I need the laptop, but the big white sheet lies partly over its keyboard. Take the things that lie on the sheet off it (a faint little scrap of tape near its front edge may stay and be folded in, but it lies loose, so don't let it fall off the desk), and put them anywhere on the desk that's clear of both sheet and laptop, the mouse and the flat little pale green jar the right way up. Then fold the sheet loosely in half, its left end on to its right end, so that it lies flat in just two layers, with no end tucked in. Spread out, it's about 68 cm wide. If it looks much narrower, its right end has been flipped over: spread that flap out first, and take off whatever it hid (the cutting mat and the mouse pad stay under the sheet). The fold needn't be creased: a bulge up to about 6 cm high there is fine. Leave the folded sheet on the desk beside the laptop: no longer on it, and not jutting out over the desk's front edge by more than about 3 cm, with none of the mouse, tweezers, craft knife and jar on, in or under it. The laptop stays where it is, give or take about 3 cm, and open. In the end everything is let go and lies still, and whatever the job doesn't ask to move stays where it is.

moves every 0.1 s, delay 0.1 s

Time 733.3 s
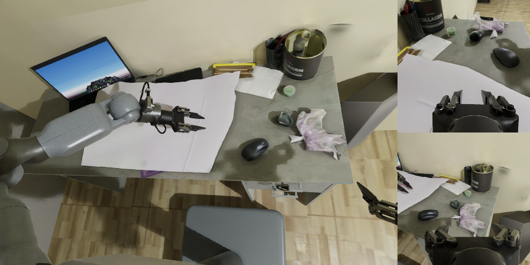C563 R562656283474558578595500532090e546621141 L451700350575566505508499400042e339611291

L473502516500507500500
L466502524501507501500e503507501
L477503518501503501500e502507500
L480502516500503500500
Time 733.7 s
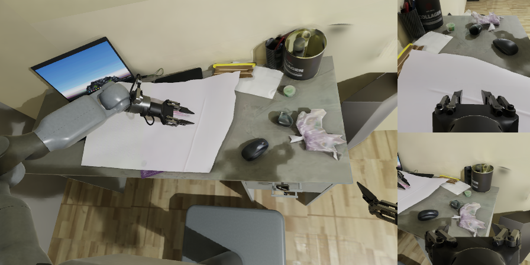C563 R562656283474558578595500532090e546621141 L441700356575566499498500400042e341612292

L474503515499508500500
L465504523500507501500
L476505517501503501500
L478505516501503501500
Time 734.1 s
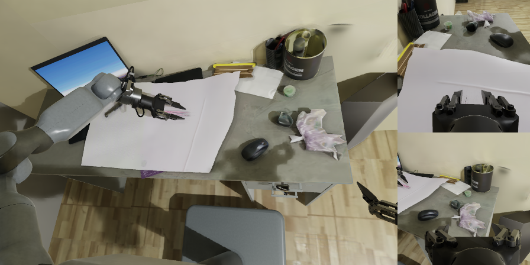C563 R562656283474558578595500532090e546621141 L431700362575566491488500401042e345613295

L477504513499506501500
L474504517500504501500e515512507
L478503515500503500500e513512506
L485503511500502500500
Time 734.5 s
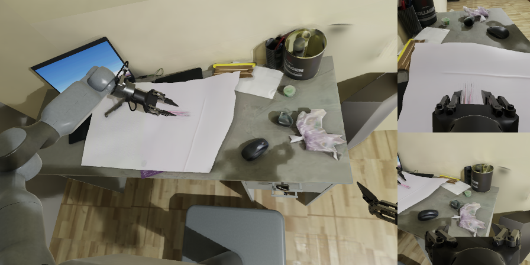C563 R562656283474558578595500532090e546621141 L423701366573566484479499402042e350616298

L489502510500502500500
L489502507
L490502506500501501500
L491502504
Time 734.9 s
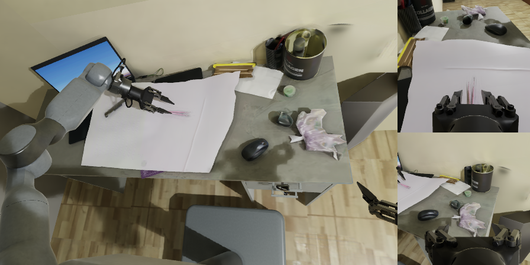C563 R562656283474558578595500532090e546621141 L419701368572566481476499403042e354618300

L494502504
L494502504500501500500
L494502503
L495501504500501500500
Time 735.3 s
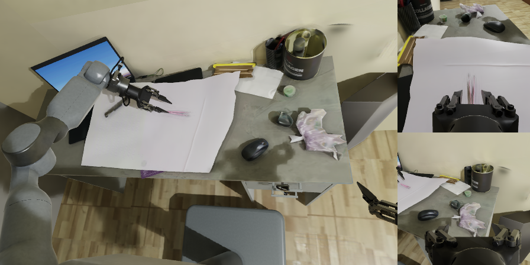C563 R562656283474558578595500532090e546621141 L417701370572567480474499403042e356618301

L495501503
L498501502
L498502500
L499502499
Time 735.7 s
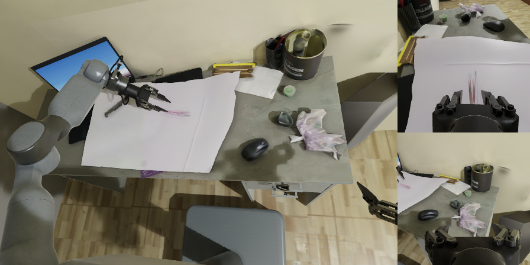C563 R562656283474558578595500532090e546621141 L416701371572567480473499404042e358619301

L499502499
L499502499
L499501500e502497501
Le502496502
L498500501
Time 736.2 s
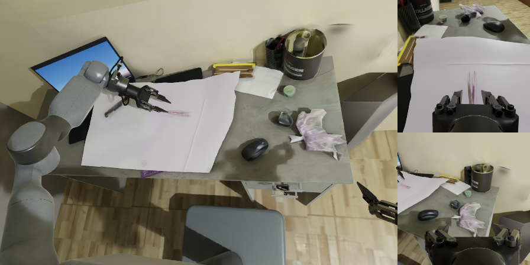C563 R562656283474558578595500532090e546621141 L416702370572567479473499404042e358619302

hold
hold
hold
hold
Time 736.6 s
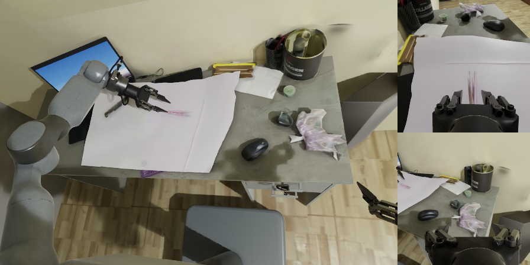C563 R562656283474558578595500532090e546621141 L416702371572567480474499404042e358618302

hold
hold
L503507499
L504513498
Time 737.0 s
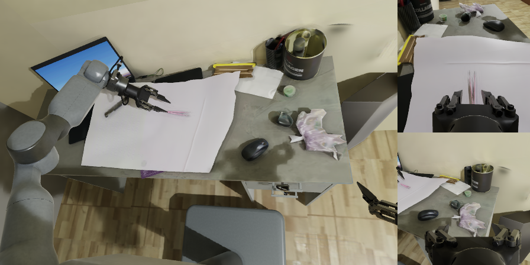C563 R562656283474558578595500532090e546621141 L416702371572567480474500404042e359619302

L504515496499499500500
L502512497
L502509497
L502509497
